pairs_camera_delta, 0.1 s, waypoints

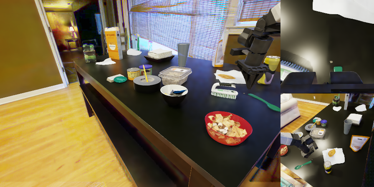R 480 -30 593, 8 78 62, 100 -6 -4, 1. Camera 324, -6 -89 -45

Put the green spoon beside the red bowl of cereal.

position x=+28 y=+3 z=-77 rotation rx=+8.0 ry=-1.0 rz=+0.6 grip=+12
